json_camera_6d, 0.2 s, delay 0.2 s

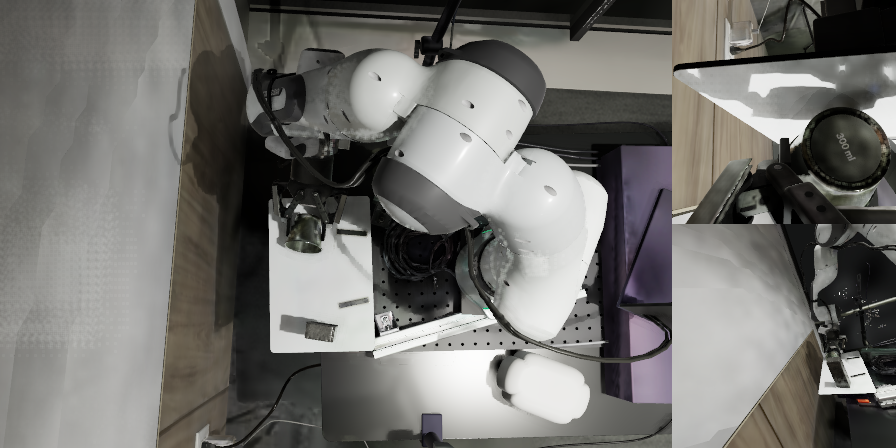R -57 18 1237, -10 90 43, 99 14 -6, 63. Camera 1312, 0 -13 -99
{"arm": {"position": [-0.057, 0.018, 1.237], "rotation": [0.112, -0.417, 0.902, 0.989, 0.139, -0.059], "gripper": 0.063}}

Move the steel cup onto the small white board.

{"arm": {"position": [-0.057, 0.018, 1.237], "rotation": [0.113, -0.417, 0.902, 0.988, 0.141, -0.059], "gripper": 0.088}}
